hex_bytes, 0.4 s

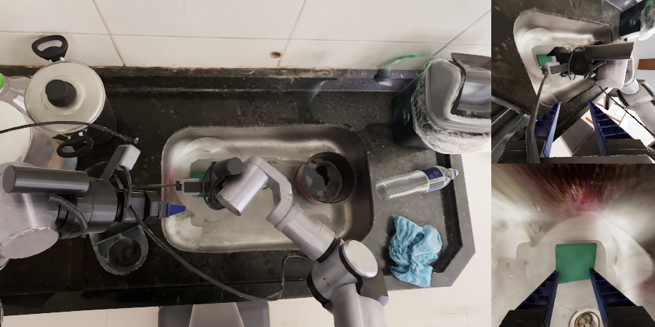R 0 969 121, -35 93 9, -4 -11 99, 56. L -75 700 42, 64 76 9, 77 -63 -11, 57. Camera 1004, 11 98 19, 99 -11 0

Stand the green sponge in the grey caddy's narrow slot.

9C17344A0911BB6AA98F98057F38067FD7FD7F8749
